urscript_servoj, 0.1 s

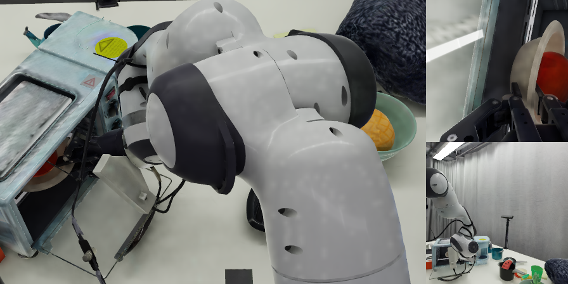R joints 17 40 8 -109 100 137 -58, 565 412 82, 14 86 -50, 5 50 87, 19. Camera -122 144 955, 65 -1 -76, -2 -100 0
servoj([0.3046, 0.7004, 0.1479, -1.9002, 1.7478, 2.3913, -1.0057])
rq_move(201)

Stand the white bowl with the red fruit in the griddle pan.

servoj([0.3022, 0.6997, 0.1486, -1.9057, 1.7501, 2.3864, -1.0121])
rq_move(202)
